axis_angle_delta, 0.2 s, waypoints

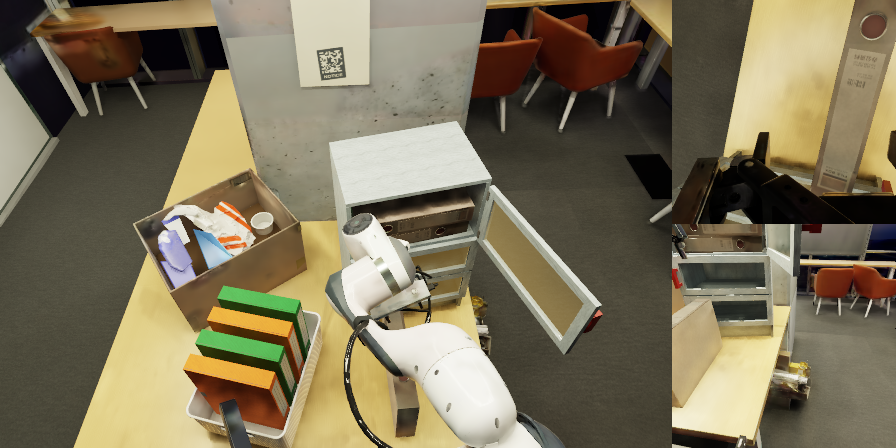R 604 150 381, -4 -32 -95, -31 91 -29, 85. Camera 5 207 1389, 66 10 -74, 7 -99 -7

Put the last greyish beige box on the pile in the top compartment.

position: -1.7 0.8 -4.2; rotation: 0.43 0.74 -0.51 20.6; gripper: 8.5
